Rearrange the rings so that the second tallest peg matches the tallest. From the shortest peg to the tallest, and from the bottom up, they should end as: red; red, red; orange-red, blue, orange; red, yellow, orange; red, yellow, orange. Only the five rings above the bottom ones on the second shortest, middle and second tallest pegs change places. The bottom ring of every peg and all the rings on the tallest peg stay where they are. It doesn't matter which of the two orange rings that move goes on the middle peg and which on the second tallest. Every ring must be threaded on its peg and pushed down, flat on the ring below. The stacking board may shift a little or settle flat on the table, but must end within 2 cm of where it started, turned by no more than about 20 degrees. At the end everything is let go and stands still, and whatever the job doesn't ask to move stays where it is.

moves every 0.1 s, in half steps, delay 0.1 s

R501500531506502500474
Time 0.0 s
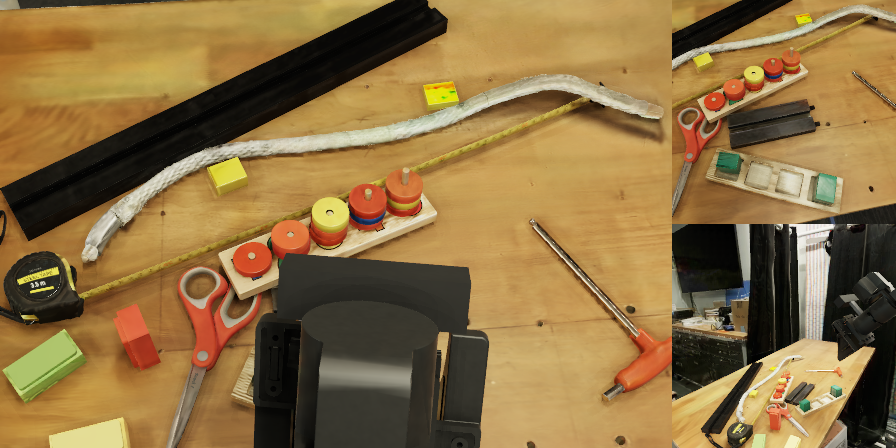C559 R502643299509568573599499489075

R500502561511506497474
R503504575514508497488
R500518592511510497509
R499530602510512498500
R499534599508514497500
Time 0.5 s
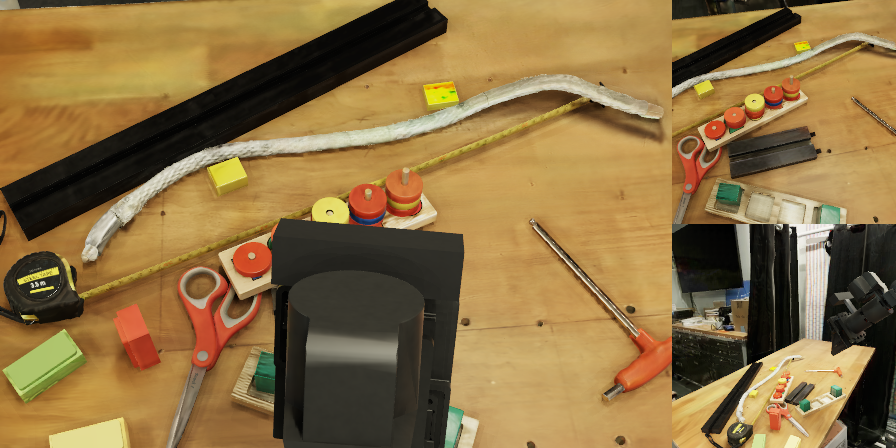C559 R502641308511561578599498487048

R496538599507516498500
R493544596507516498500
R493546591506516500500
R491552591506518500500
R489556589506518500500
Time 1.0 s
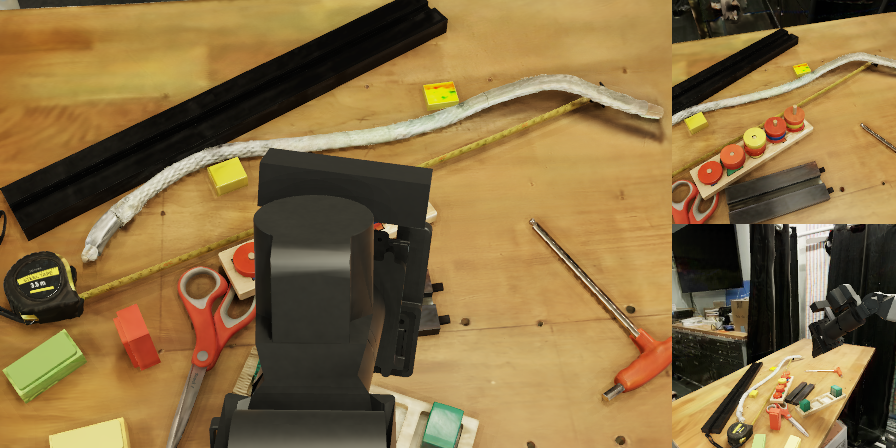C559 R500646324516556581598499481048

R488556585506516500500
R483560584506516500500
R481564584507518498500
R480564578506518500500
R478572578506518500500
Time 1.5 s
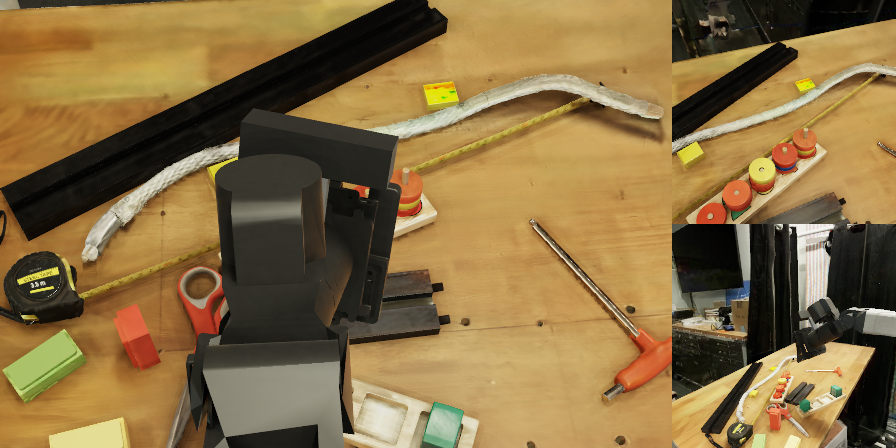C559 R496654339522552583597500474048

R479576577506518500500
R480568567506516500500
R480570556503514500500
R483570544500514500500
R485570538499512499500
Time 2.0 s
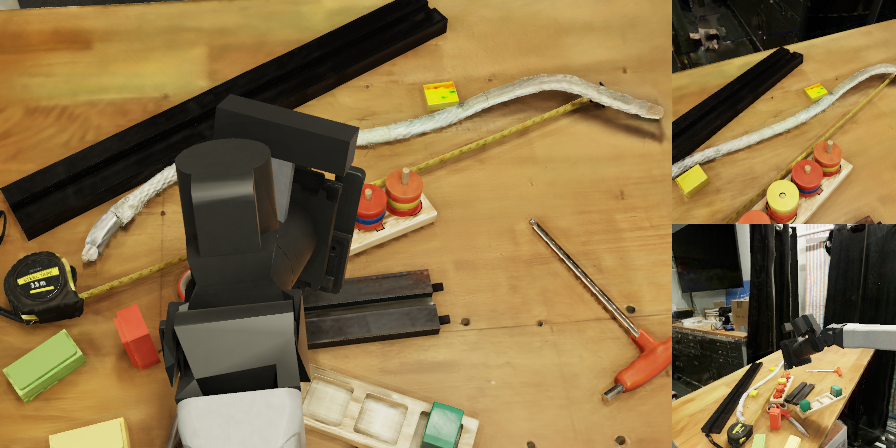C559 R492662350527548583595501468048

R489564529496510499500
R495566517490508499500
R497566509487506499500
R497568506486506497500
R497568503484506496500
